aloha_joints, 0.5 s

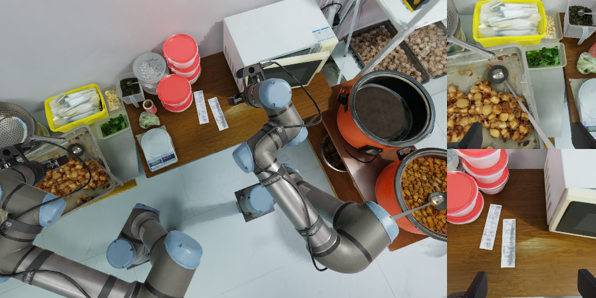R joints -72 -54 -110 -78 82 15, 379 -362 437, 51 0 -86, 1 -100 0, 88. L joints -46 -55 -109 -86 71 41, 379 367 425, 48 -1 -88, -1 -100 1, 88. Camera 0 -135 1242, 25 -9 -96, -35 -94 0
[-0.795, -0.952, -1.911, -1.492, 1.239, 0.718, 1.00, -1.255, -0.947, -1.923, -1.353, 1.434, 0.265, 1.00]

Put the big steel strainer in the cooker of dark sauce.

[-0.795, -0.952, -1.911, -1.492, 1.239, 0.718, 1.00, -1.173, -1.102, -1.867, -1.187, 1.449, 0.414, 1.00]
